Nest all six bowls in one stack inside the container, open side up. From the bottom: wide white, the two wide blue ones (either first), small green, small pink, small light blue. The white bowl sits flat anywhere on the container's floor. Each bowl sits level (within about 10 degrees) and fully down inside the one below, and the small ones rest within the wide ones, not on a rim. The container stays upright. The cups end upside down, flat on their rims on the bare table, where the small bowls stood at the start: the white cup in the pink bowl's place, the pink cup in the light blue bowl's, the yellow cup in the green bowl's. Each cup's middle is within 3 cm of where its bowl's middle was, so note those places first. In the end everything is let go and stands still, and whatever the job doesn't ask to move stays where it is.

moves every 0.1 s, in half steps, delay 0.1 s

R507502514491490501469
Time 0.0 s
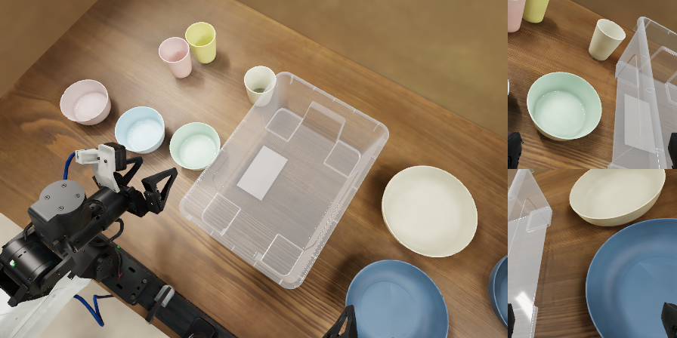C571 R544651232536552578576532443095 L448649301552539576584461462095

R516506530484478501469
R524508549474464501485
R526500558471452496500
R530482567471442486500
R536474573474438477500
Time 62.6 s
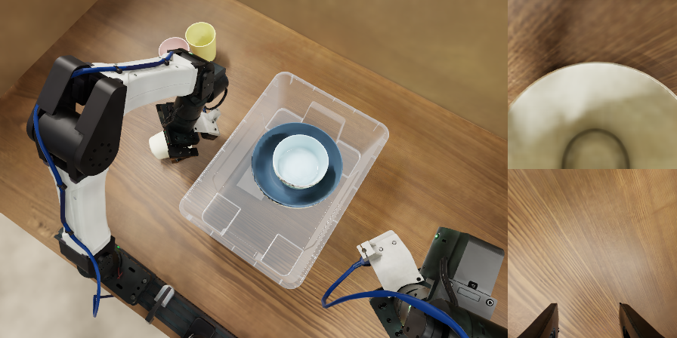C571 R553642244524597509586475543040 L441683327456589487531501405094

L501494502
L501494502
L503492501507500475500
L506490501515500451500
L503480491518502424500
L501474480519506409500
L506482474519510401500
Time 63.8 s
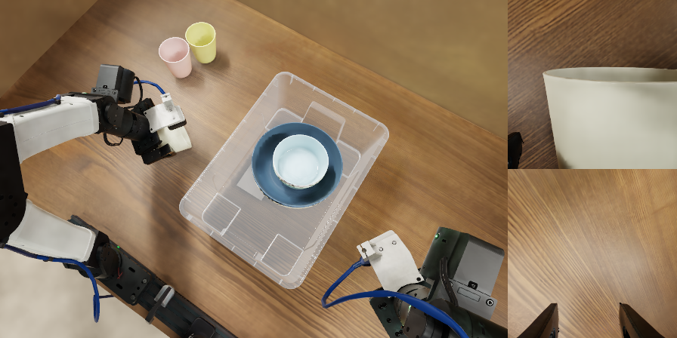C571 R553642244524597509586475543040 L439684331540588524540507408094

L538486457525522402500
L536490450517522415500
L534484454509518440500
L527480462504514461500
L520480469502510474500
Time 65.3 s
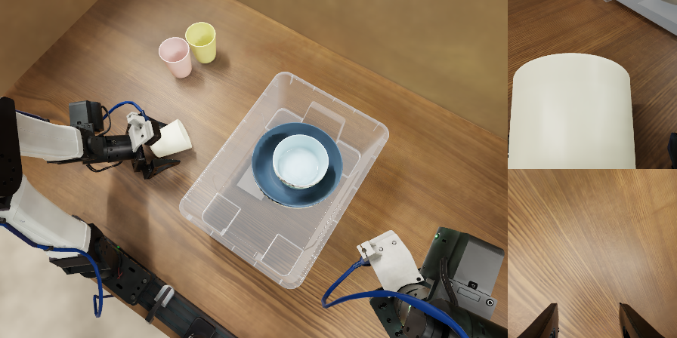C571 R553642244524597509586475543040 L445683326583548529533500405094

L498502501498500501460
L498502501498500501460
L499500503501500502460
L499500503501500502460
L499500503501500502460
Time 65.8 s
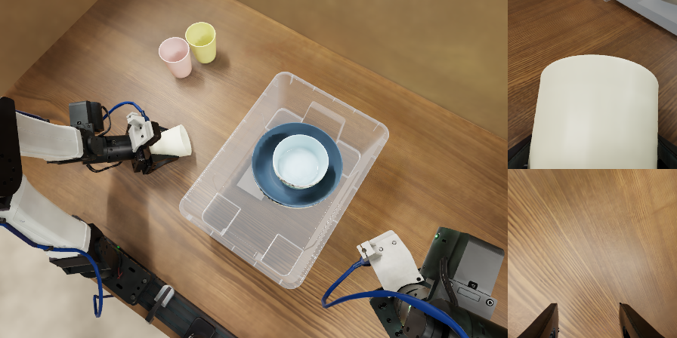C571 R553642244524597509586475543040 L445683326583548529533500405069

L498500501498500501460
L480470514496500512490
L461440527494498523490
L428426565500500556490
L406426597507506580490
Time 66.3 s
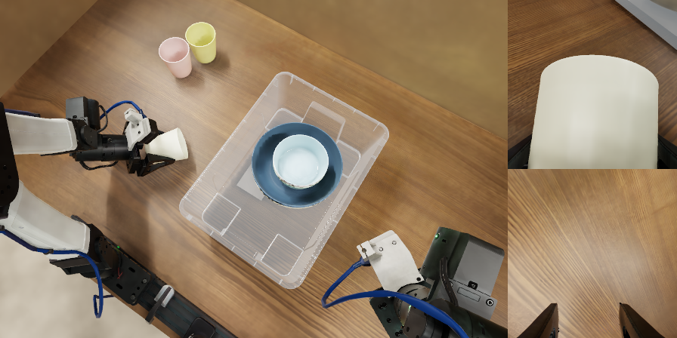C571 R553642244524597509586475543040 L442680324581555521533488406069

L384446600502508598490
L371464587497508607490
L359480571490508609490
L349494559484508611490
L343504555482506615490
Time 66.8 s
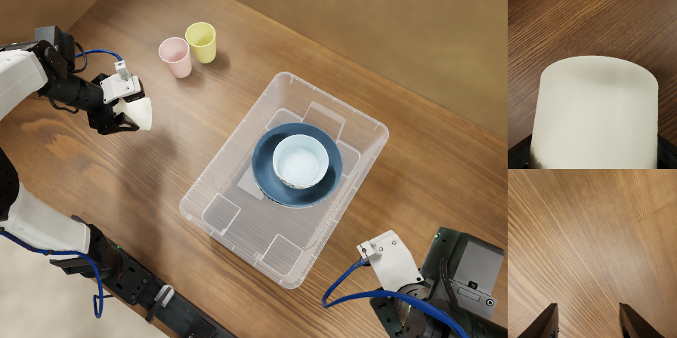C571 R553642244524597509586475543040 L421668339540591511532498405069

L343504558483508616490
L347510560482508617490
L350510561480506619490
L368522555485506608490
L388530549487504597490
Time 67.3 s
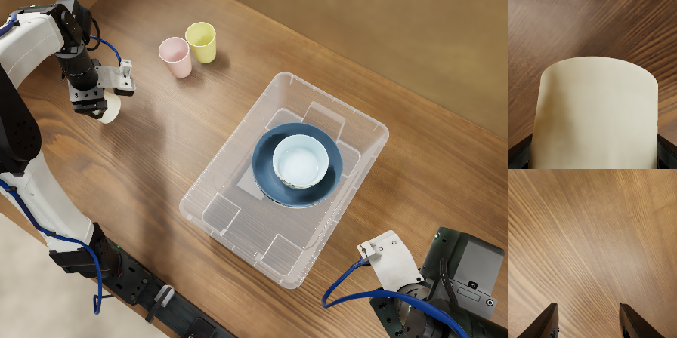C571 R553642244524597509586475543040 L396673349476597495525501403069

L423530536495502567490
L451528531504502544490
L474508523508500526490
L485504510504500517490
L491502501501498512490
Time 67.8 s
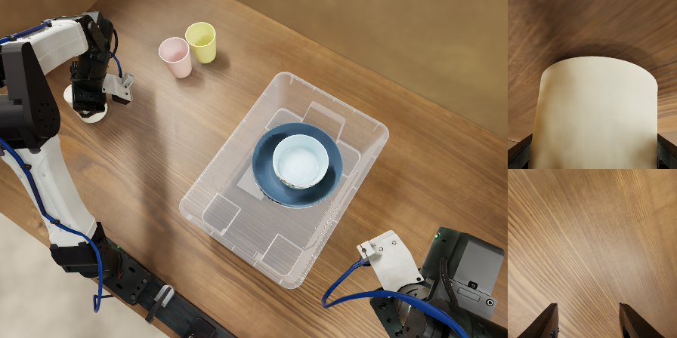C571 R553642244524597509586475543040 L385680354448585492521504402069

L494502502500498510490
L494502502501498509490
L493502505501500509490
L497502502500500507490
hold
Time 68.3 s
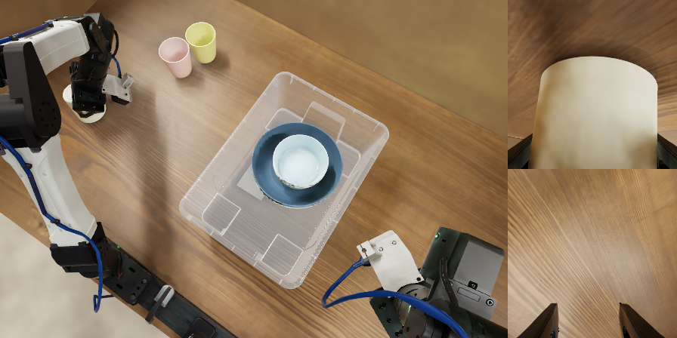C571 R553642244524597509586475543040 L384680354445583492522505403069

hold
hold
hold
hold
L500502500502500499527
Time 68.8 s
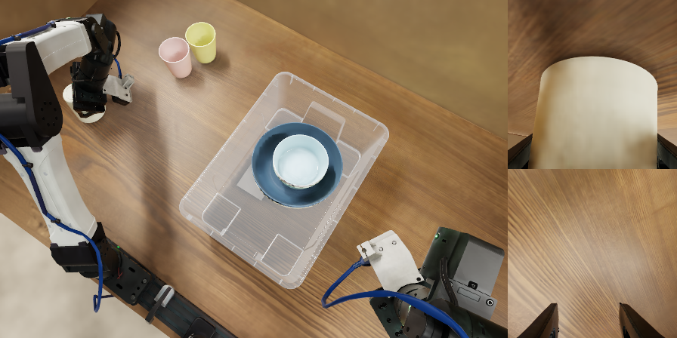C571 R553642244524597509586475543040 L384680354443582492522505403069

L500502500502500499527
L501500497499500498522
L501500494
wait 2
L505468504
L510434508
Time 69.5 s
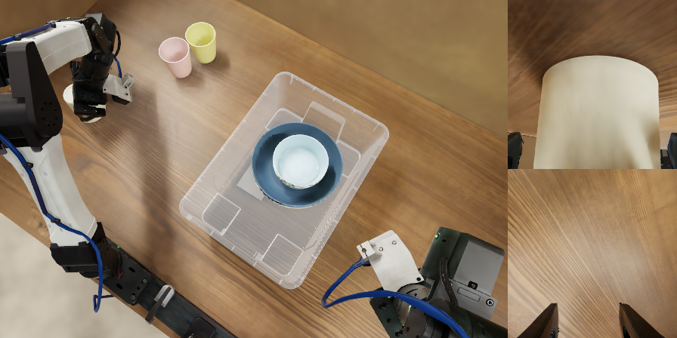C571 R553642244524597509586475543040 L384680354443582492522505403094

L530416523510498479500
L551412542525494458500
L574422554534492430500
L585424563540488411500
L591428568543490397500
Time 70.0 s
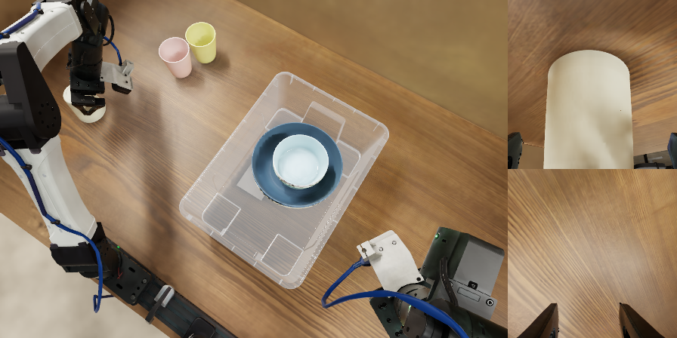C571 R553642244524597509586475543040 L391672356462592491525501403094

L594432566541492391500
L602438563542494385500
L607440562545496386500
L607440562548498386500
L605442553547500385500
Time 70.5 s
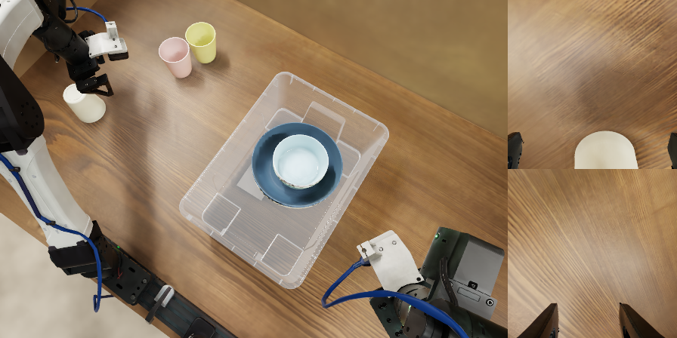C571 R553642244524597509586475543040 L405669366523597511536502407094

L611450544543502390500
L616456544541502394500
L610474533526504421500
L601490520508504445500
L573494507499504467500
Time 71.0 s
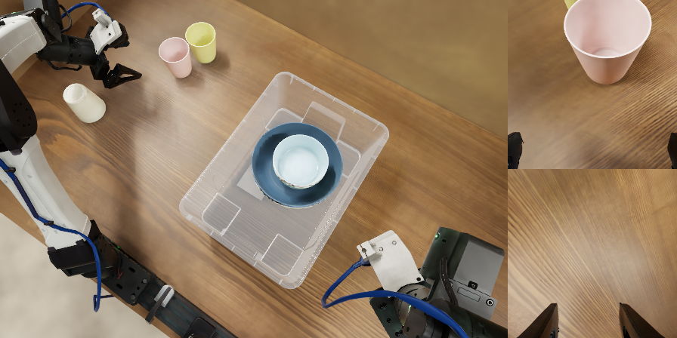C571 R553642244524597509586475543040 L421669378568564535540507409094

L547492497494502477500
L519488496497500485500
L510486500499500488500
L507486500500500490500
L506486501502502492500
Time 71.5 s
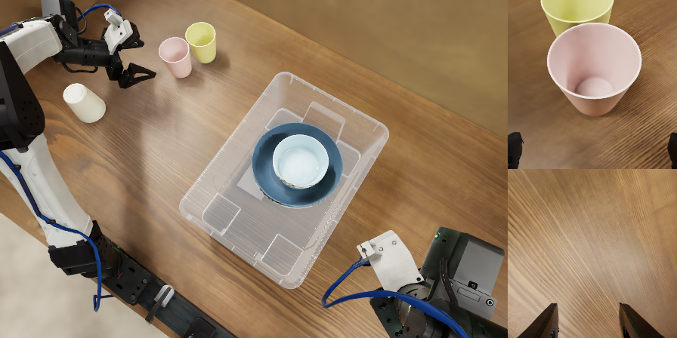C571 R553642245524597509586475543040 L429669378574559533540501408094

L506490501503502493500
L504492502
L501494502
hold
hold
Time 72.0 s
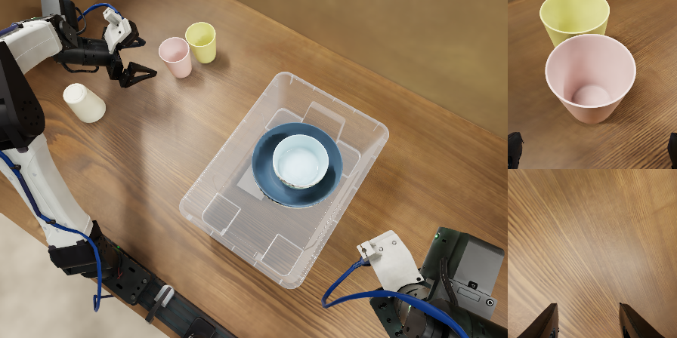C571 R553642245524597509586475543040 L430668378576556533539500408094

hold
hold
L522518514
L544536525
L566556525
L580570517487498499500
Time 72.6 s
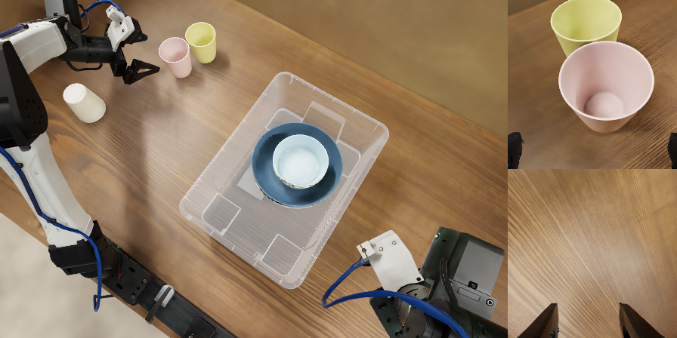C571 R553642245524597509586475543040 L431669381576554536539506408094

L568566511486496500500
L553558510484494501500
L527540503485494503500
L510526500490494502500
L501510504495494503500
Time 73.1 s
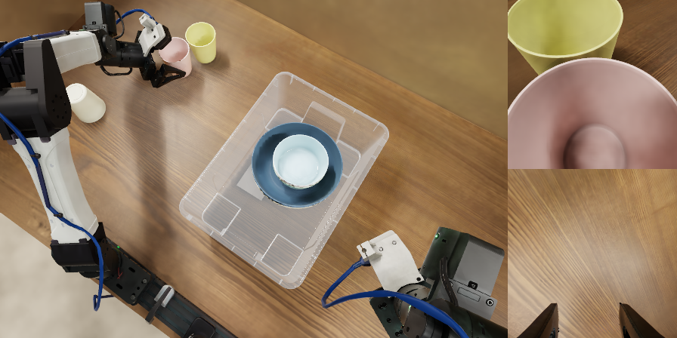C571 R553642245524597509586475543040 L445679385578554533538501407094

L499506503498496504500
L498506501498496504500
L498506501499498506500
L500506500498498504460
L502504499498498504460
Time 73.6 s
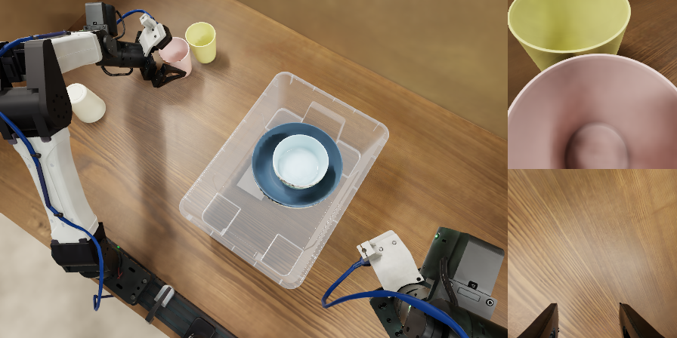C571 R553642245524597509586475543040 L445680385577555534540501408084

L503502498498500501460
L503502498498500501460
L503502498498500501460
L502502499498500501460
L494476480498500504490
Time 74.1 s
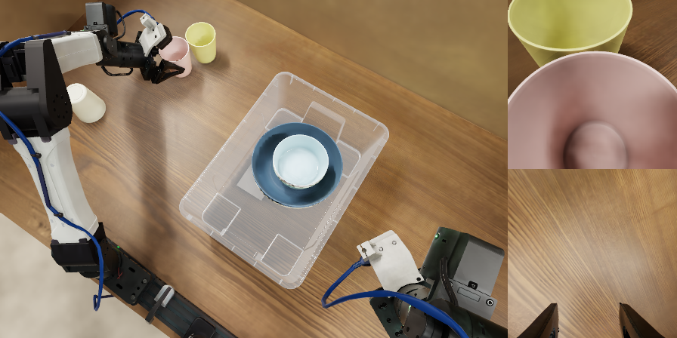C571 R553642245524597509586475543040 L445680385576555534540501408070

L484450463497500509490
L477440436488498535490
L470430426487498558490
L467432425489500576490
L464444423489500583490
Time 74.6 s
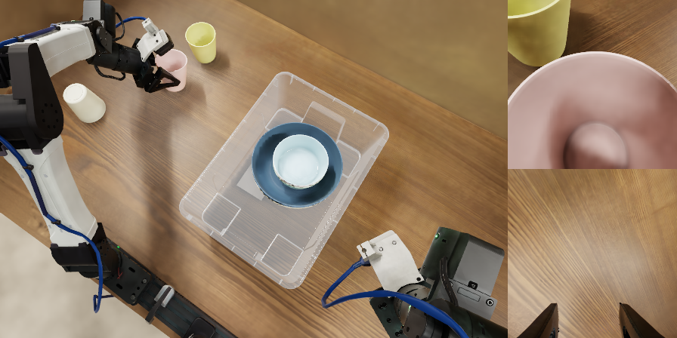C571 R553642245524597509586475543040 L443675371564573522542491410070

L455470414484498586490
L448490407480496590490
L445500407476494592490
L444502412475492593490
L444504420477492594490
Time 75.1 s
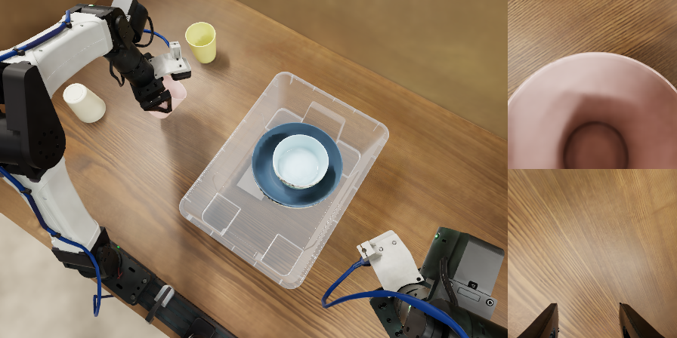C571 R553642245524597509586475543040 L439672348515599500540493409070

L445506428477490594490
L453530450483490580490
L461552471490490566490
L471550496500492539490
L477544502503494522490
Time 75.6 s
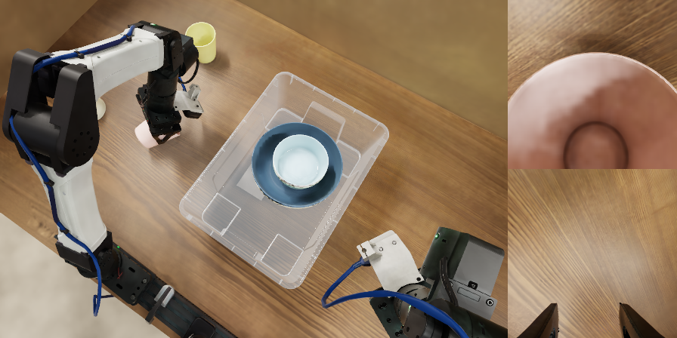C571 R553642245524597509586475543040 L434678333465592481543497410070

L482526505505496511490
L487514502502496506490
L490510500
L490510500
L491510501
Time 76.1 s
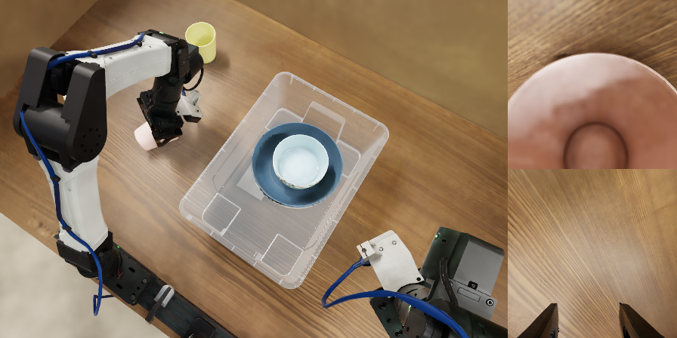C571 R553642245524597509586475543040 L432681333460590482545502410070

L493510500
L493510500
L494508499
L495508496
L495508496
L495508496
L495508496
L495508496
L495508496
L495508496
L495508496
L495508496
L495508496497500502526
L495508496497500502526
L495506496497500502521
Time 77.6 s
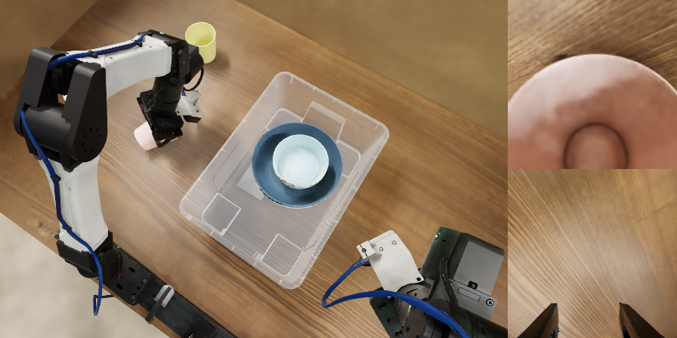C571 R553642245524597509586475543040 L432682333459589481544502410083

L499492503
L501484509
L503484508
L504482509516500474500
L507480510527500452500
L511472502535502427500
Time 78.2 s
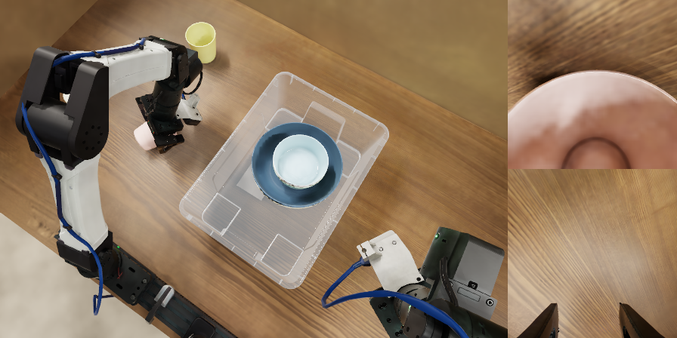C571 R553642245524597509586475543040 L431685333463592484546503411094

L519470496538506411500
L528480488538512403500
L535488483537516399500
L541494481539520398500
L546492482542522395500
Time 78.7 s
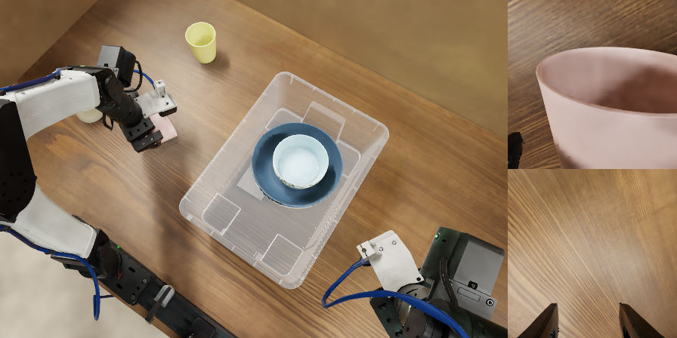C571 R553642245524597509586475543040 L428683336514597518553508416094

L551488482545524396500
L552482481548524394500
L552478481543524407500
L551482475532524419500
L546480475519522443500
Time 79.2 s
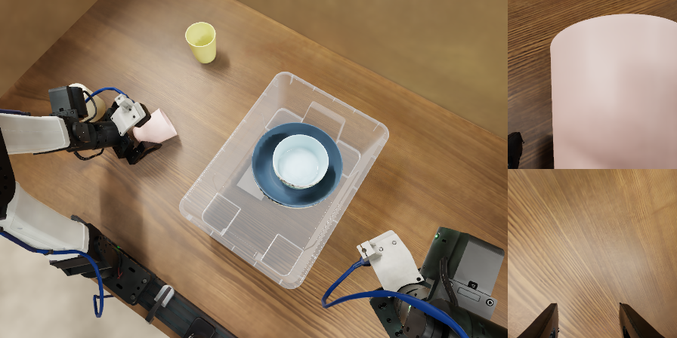C571 R553642245524597509586475543040 L429686337562565543554505416094

L537476479511518463500
L530478487508514477500
L520484491507510485500
L516488491504508488500
L515492490503508491500
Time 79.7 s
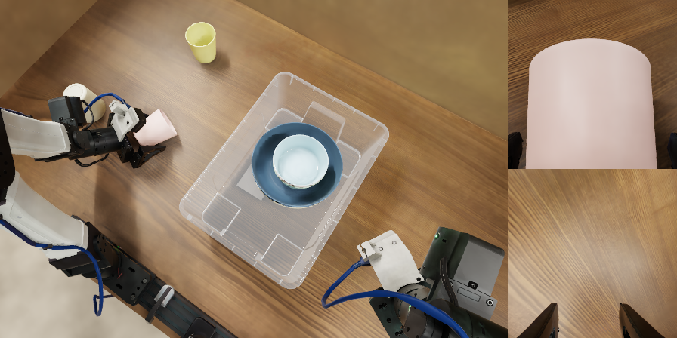C571 R553642245524597509586475543040 L433684335574552543550501413094

L511494492503506493500
L508498494501504494500
L505500497
hold
hold
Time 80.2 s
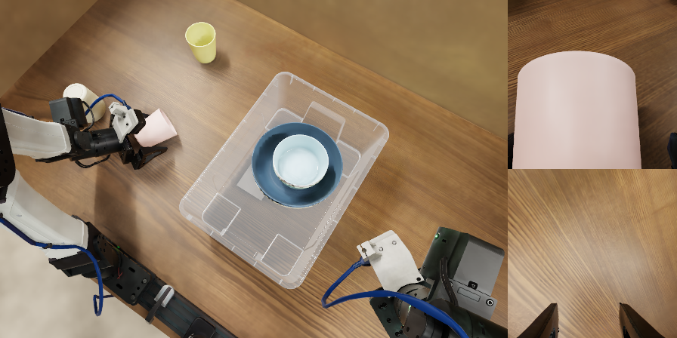C571 R553642245524597509586475543040 L435683334577548541547500412094

hold
hold
L500500500500500500460
L500500500500498500460
L500500500500500500460
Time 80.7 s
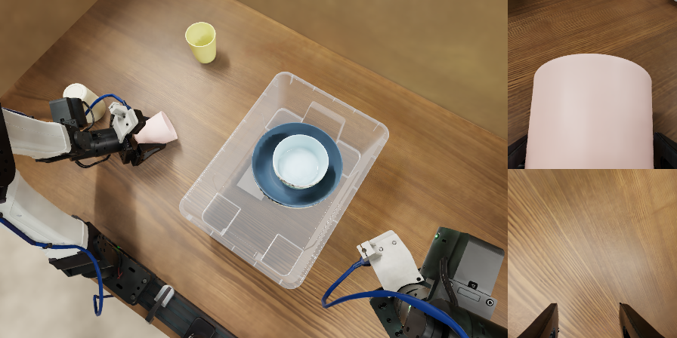C571 R553642245524597509586475543040 L435683334578548541547500412071

L500500500498500501460
L498500501498498501460
L498500501498498501460
L483474507494502512490
L468446513489504522490
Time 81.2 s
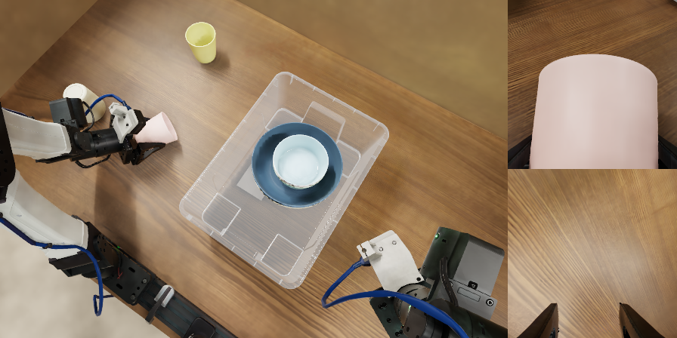C571 R553642245524597509586475543040 L435683333578548540547497412068

L455442529491512557490
L446448545498522584490
L450468540495528601490
L450486530490528609490
L448494524491526613490
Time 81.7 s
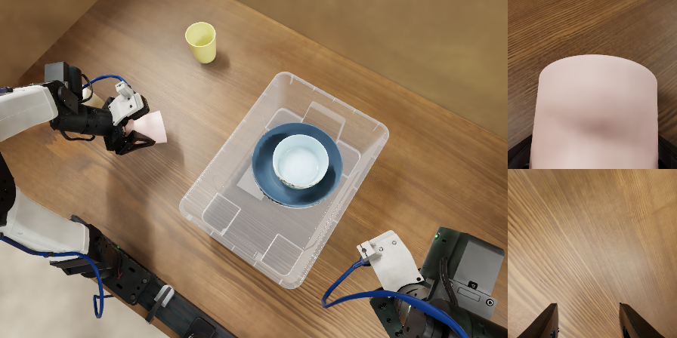C571 R553642245524597509586475543040 L431676332559579517538492408068

L447496525491526616490
L444496524492522618490
L442500526493520619490
L441498524497518622490
L445490529504520621490
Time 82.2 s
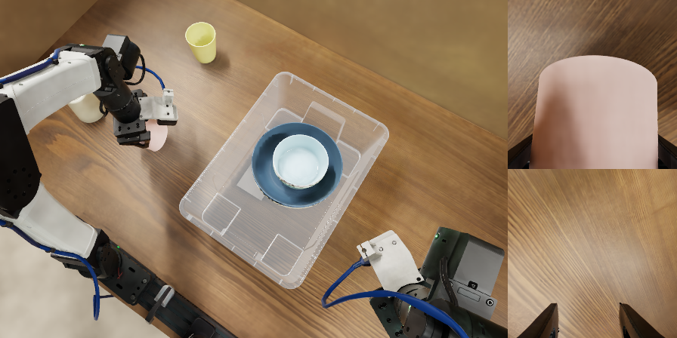C571 R553642245524597509586475543040 L427677331497600496516497401068

L448488534512516601490
L452488536515512582490
L462500536518506553490
L475516534517502532490
L486510532517502517490
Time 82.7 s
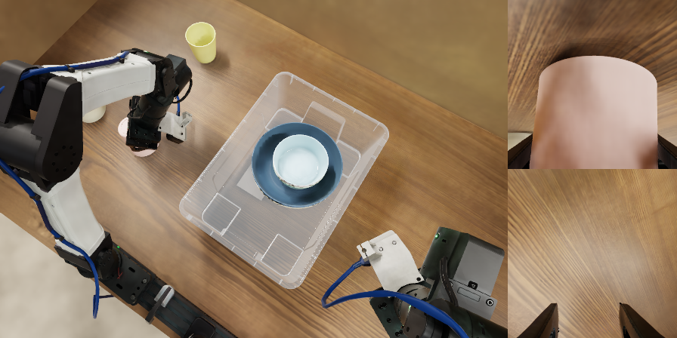C571 R553642245524597509586475543040 L421679331448585496505499400068

L491506518511500512490
L494504509506500508490
L495504506503500508490
L495504506502500506490
L496504508503502505490
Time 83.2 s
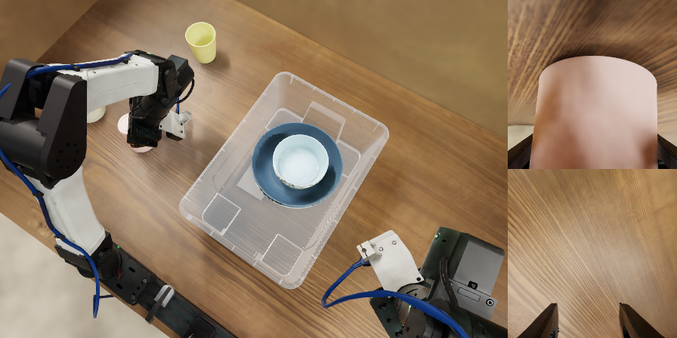C571 R553642245524597509586475543040 L420680333444583500505503400068

L499502506
hold
hold
hold
hold
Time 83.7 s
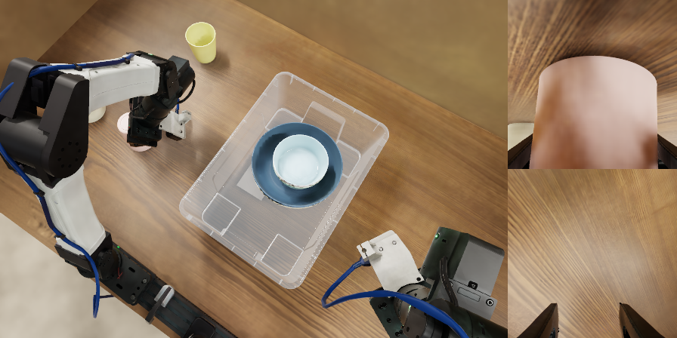C571 R553642245524597509586475543040 L420680334443582501504505400068

hold
L500502500500500500528
L500502500500500500528
L499500498500500500522
L499498498
L500496500
